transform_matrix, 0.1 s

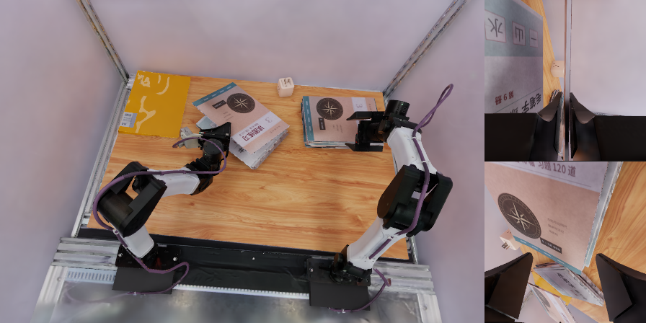R 473 -357 114, 51 7 -85, -85 -5 -52, 83. L 434 92 149, 98 4 -21, 22 -12 97, 5. Camera -42 17 921, 41 1 -91, 7 -100 2
right matrix: 0.080 -0.854 0.514 0.473 -0.996 -0.052 0.068 -0.357 -0.032 -0.518 -0.855 0.114; gripper: 0.083
left matrix: -0.016 0.217 0.976 0.434 0.992 -0.120 0.043 0.092 0.127 0.969 -0.213 0.149; gripper: 0.005

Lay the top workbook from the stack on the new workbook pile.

right matrix: 0.049 -0.914 0.402 0.459 -0.999 -0.044 0.022 -0.361 -0.003 -0.402 -0.915 0.092; gripper: 0.084
left matrix: -0.090 0.202 0.975 0.442 0.983 -0.141 0.120 0.090 0.162 0.969 -0.186 0.147; gripper: 0.000
